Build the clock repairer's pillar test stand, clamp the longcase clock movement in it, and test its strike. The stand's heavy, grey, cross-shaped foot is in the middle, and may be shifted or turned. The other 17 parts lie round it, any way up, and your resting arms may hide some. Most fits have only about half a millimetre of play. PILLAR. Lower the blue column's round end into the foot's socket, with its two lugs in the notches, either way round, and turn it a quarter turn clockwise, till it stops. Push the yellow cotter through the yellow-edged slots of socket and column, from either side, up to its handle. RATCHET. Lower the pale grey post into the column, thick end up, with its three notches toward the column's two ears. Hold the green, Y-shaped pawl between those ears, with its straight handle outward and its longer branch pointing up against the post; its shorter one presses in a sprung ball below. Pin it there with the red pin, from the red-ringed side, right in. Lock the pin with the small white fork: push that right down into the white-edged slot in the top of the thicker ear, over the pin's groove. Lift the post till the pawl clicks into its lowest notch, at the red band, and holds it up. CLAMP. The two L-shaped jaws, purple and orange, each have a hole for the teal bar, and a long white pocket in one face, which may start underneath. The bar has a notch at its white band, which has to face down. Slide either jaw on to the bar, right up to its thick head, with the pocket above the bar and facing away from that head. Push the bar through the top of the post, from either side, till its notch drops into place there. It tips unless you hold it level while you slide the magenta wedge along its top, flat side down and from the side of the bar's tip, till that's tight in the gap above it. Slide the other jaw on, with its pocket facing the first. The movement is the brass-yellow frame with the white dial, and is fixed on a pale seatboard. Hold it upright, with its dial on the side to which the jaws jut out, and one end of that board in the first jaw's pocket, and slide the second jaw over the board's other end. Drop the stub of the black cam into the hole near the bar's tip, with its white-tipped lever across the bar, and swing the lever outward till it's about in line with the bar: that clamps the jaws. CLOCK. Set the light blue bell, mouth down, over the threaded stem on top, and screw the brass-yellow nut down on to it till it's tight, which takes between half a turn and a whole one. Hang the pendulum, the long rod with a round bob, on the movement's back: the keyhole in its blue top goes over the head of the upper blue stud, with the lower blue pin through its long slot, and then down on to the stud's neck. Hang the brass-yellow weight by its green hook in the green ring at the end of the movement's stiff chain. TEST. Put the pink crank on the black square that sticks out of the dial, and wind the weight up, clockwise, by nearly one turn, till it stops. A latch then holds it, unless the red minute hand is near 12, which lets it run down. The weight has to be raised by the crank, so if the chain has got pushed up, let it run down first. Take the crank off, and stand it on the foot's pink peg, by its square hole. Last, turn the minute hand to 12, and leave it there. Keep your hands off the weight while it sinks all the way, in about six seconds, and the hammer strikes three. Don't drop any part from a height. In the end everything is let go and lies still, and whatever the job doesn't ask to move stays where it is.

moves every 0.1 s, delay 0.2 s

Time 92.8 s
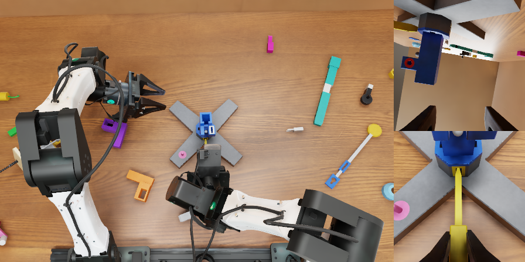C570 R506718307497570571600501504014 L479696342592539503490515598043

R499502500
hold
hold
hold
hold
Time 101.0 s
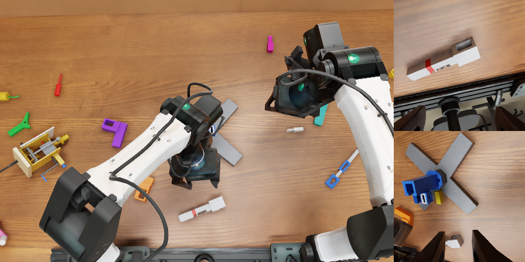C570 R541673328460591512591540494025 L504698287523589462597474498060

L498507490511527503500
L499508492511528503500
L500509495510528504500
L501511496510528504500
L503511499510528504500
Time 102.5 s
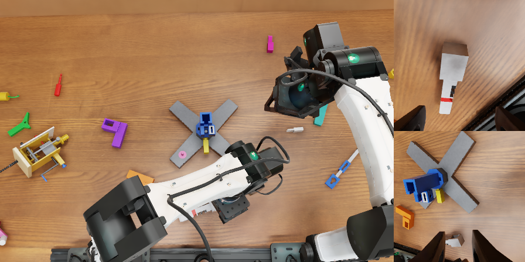C570 R541673327460591511591541494025 L512709278484598485549495413060

L500508506504508501500
L499509504503507501500
L497511502502506502500
L495512501502506503500
L493511500501505503500
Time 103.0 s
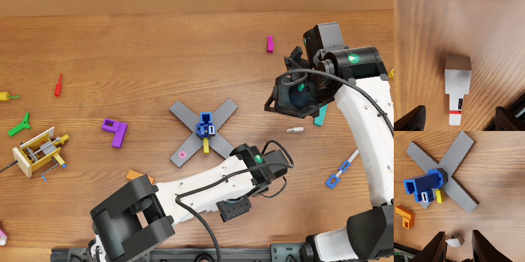C570 R541673327460591511591541494025 L514711281483598490541498409060

L492509499501505503500
L492506499501504503500
L492505499501503503500
L492505499501503503500
L492505499501503503500
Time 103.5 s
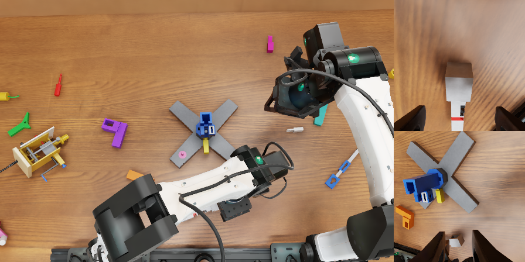C570 R541673327460591511591541494025 L515713281483598492538499408060

L494504499501503502500
L497502500
hold
hold
hold
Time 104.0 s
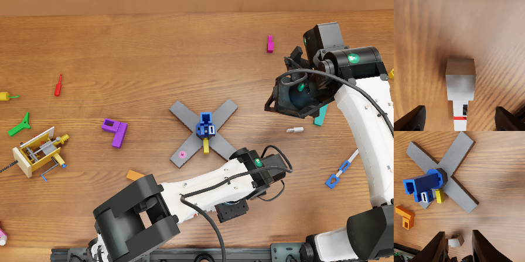C570 R541673327460591511591541494025 L513715281480598493536500407060

hold
L499508499500499500500
L498515498
L496515497
L495514497
L496514498
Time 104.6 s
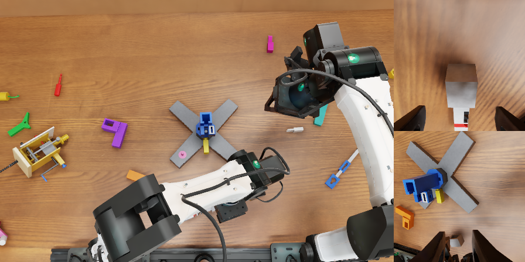C570 R541673327460591511591541494025 L513717281481598494535501406060

L496514498
L496512498
L497508499
L497508499
L497510500
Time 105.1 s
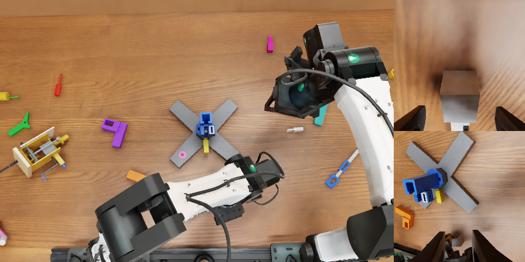C570 R541673327460591511591541494025 L512722280481598493535500406060

L496511499
L497509499
L497506500
L498504500
L498503500
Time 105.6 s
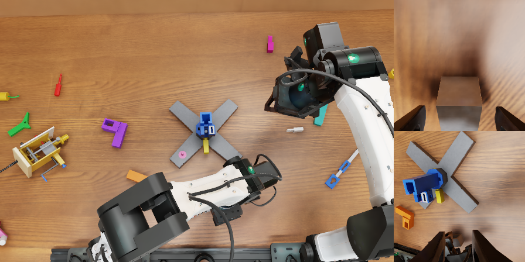C570 R541673327460591511591541494025 L511724280481598493535501406060

L499502500
L499502500
L499502501
hold
hold
hold
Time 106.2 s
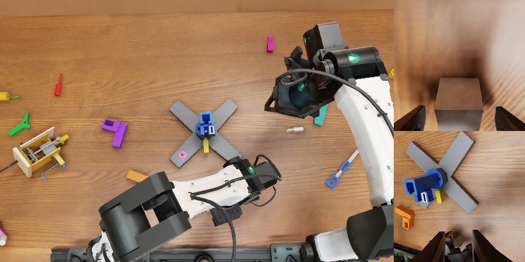C570 R541673327460591511591541494025 L511725279480598493535500406060

hold
L500500500500499500460
L501500500500499500460
L501500500500499500462
L501500500500499500473
L501500500500499500474
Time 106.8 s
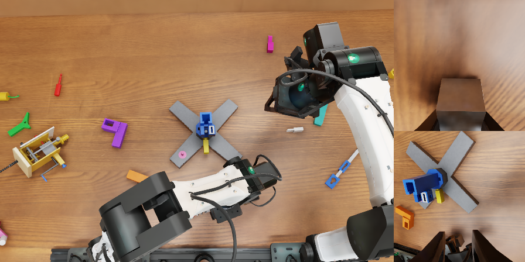C570 R541673327460591511591541494025 L511725279480598493535500407028

L501500500500499500474
L501493500
L500486499500501500490
L502481500
L504477502
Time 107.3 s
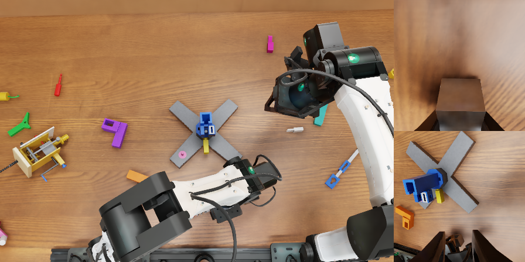C570 R541673327460591511591541494025 L510725279479598493536501407028

L507480503501501496490
L507483503502501495490
L507485503502501495490
L506485503502501495490
L506485503502501495490
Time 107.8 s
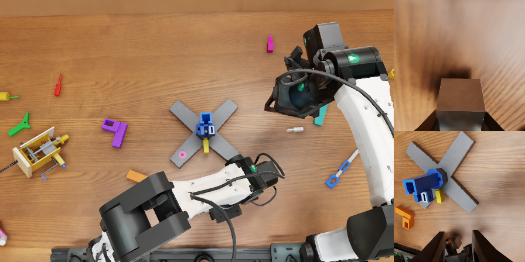C570 R541673327460591511591541494025 L509723279477597491536500407028

L506485503502501495490
L506488503502501496490
L504493502
L501498500
hold
hold
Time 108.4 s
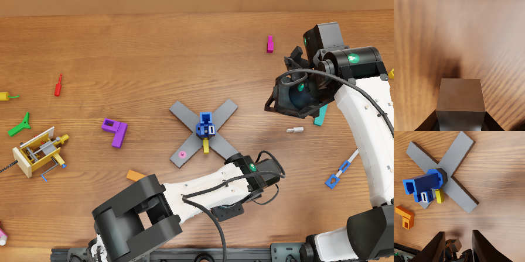C570 R541673327460591511591541494025 L511719280481598494536501407028

hold
L500485505501501493490
L500471510502501487490
L499460515504502481490
L495460518503503480490
L492464518502505481490
L494466520501506480490
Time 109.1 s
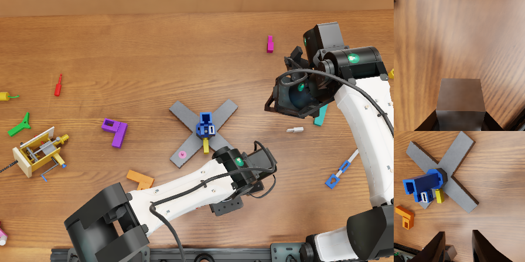C570 R541673327460591511591541494025 L512709283493600499535501406028

L495467521501507480490
L496467522501508479490
L499466524502509478490
L503463527503509476490
L505462529504509475490
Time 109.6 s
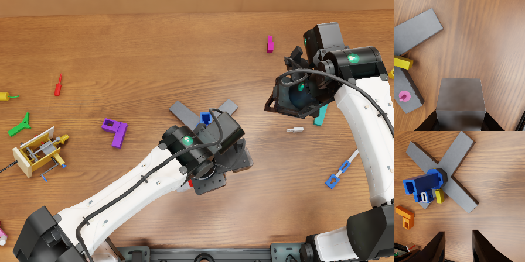C570 R541673327460591511591541494025 L508690295524597505532497405028

L506463529504510474490
L506466528504510474490
L506467528504510473490
L506469527504510473490
L507472527504511472490
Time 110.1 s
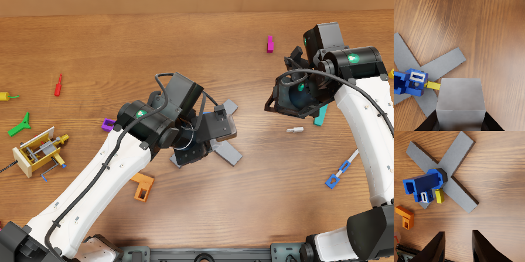C570 R541673327460591511591541494025 L506676308552585510525496403028

L508478526503511472490
L507485526502511473490
L506490524501510473490
L505493522501510473490
L504500517500510473490
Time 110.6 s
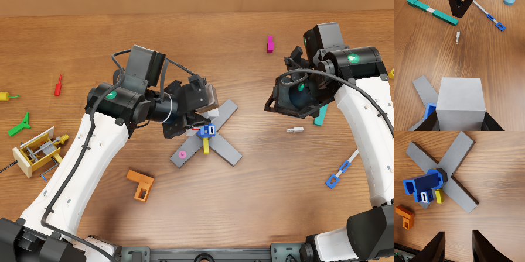C570 R541673327460591511591541494025 L505666322577563513518499402028

L503510513497510474490
L503515503494509481490
L502519499492508484490
L501518499493507486490
L499521501492505487490
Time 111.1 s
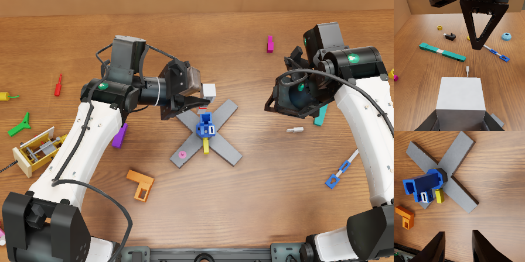C570 R541673327460591511591541494025 L506663331592537511510506401028

L499521500490504490490
L499521497489503493490
L499521496489503495490
L499523497490502497490
L499525498491502498490
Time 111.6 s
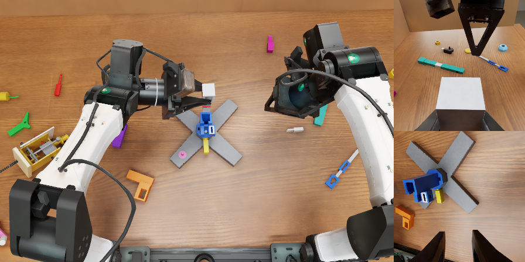C570 R541673327460591511591541494025 L507665332596526508506507400028

L498523498492501498490
L498520498492501498490
L498518498492501498490
L498516499492501498490
L498516499492501498490
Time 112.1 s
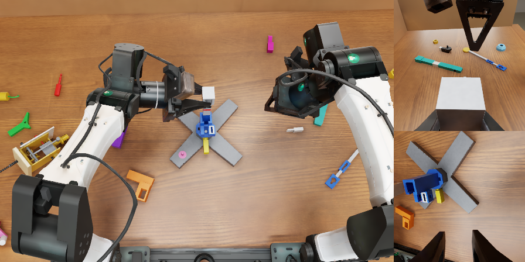C570 R541673327460591511591541494025 L507667331596526507506506400028

L498516499492501498490
L499513498493501498490
L500506498496501499490
hold
hold
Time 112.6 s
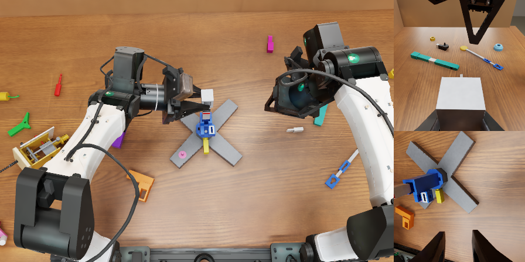C570 R541673327460591511591541494025 L506671331597525505505500400028

hold
hold
hold
hold
hold
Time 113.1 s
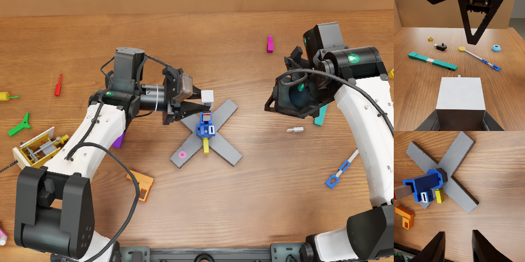C570 R541673327460591511591541494025 L506671331597525504505499400028

hold
L500500501
L500500502501499501490
hold
hold
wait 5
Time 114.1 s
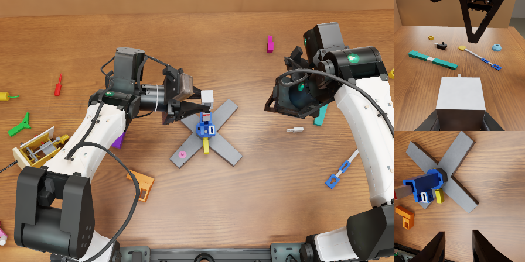C570 R541673327460591511591541494025 L506672331597525505505498400028

hold
L501500499
L501502499500501499490
L501504499
L501506498
L501506498
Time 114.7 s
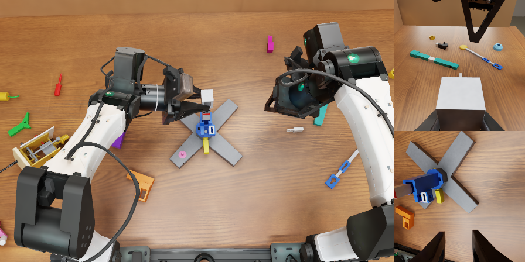C570 R541673327460591511591541494025 L506672331597526505506499400028

L501507497
L501507497
L501507497
L501507497
L501507496
L501506496
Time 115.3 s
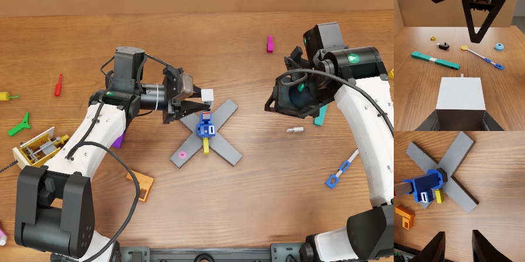C570 R541673327460591511591541494025 L506672332597525506506501400028

L501503497
L501501498
L501500498
hold
hold
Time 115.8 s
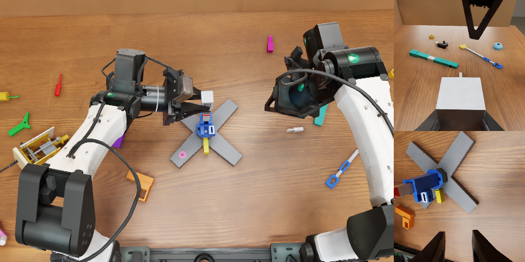C570 R541673327460591511591541494025 L506673331597525505505499400028

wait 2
L500505500501499501490
L501511499
L501517499
L500520501
L500522501
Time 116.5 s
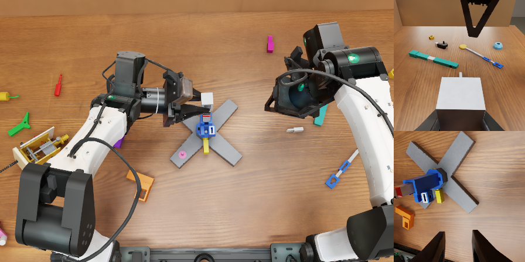C570 R541673327460591511591541494025 L506675331597524505505501400028

L500522501
L500522501
L501527500
L501527501498499503490
L501531501497498505490
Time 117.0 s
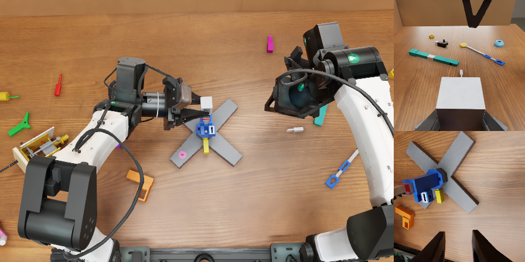C570 R541673327460591511591541494025 L506679331597522505504502400028

L501535501497498505490
L501539501497497506490
L501539501496496507490
L501542501496495509490
L500545502496495509490
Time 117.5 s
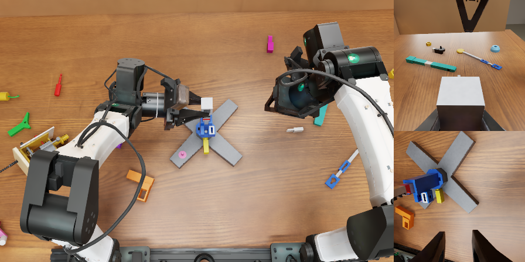C570 R541673327460591511591541494025 L506679330599517502501504400028

L500548502496495509490
L500551502496495510490
L501552502496495511490
L501551502496494511490
L501551502496494512490
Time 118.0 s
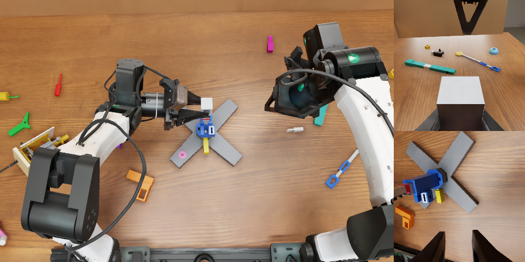C570 R541673327460591511591541494025 L506679330599515501500504400028

L501551503496493512490
L501550503497493512490
L501550503496493512490
L501550503496493512490
L501550503496493512490
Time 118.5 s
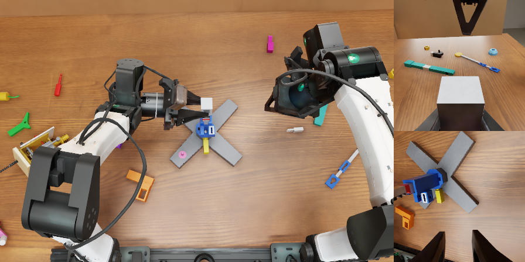C570 R541673327460591511591541494025 L506679330599514500500504400028

L501550503496493512490
L501550503496493512490
L501550503496493513490
L501550503496493513490
L501550503497493512490
L501550503497493512490
L500500500500500500490
hold
L500504499
L500504500
L501505500499499501490
L501505501499498500490
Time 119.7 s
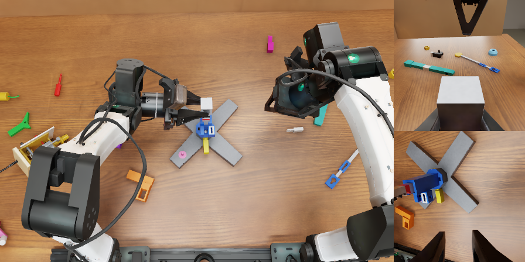C570 R541673327460591511591541494025 L506679330599514500500503400028

L501506501498497500490
L501506501497496500490
L501509501497496501490
L500512500496497502490
L501514501496497504490
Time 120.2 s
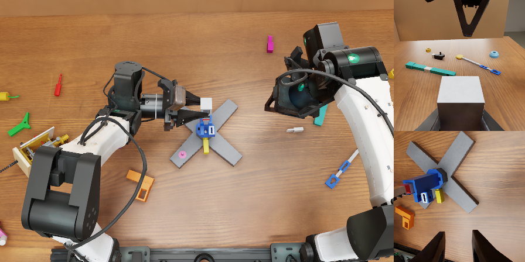C570 R541673327460591511591541494025 L506679330599511502501503400028

L502515500496497505490
L502516501496496506490
L503515501496496506490
L502511502496498504490
L500509503495498503490
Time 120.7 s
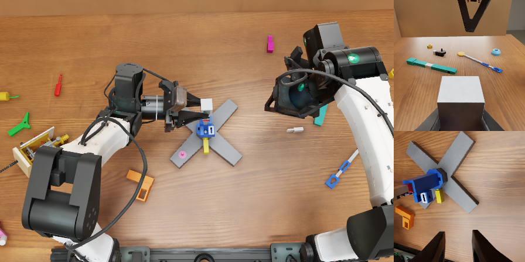C570 R541673327460591511591541494025 L506681330599514503503502400028

L499508504494498501490
L497508504494498500490
L498509502494498501490
L500505499497498502490
L500504498497498502490
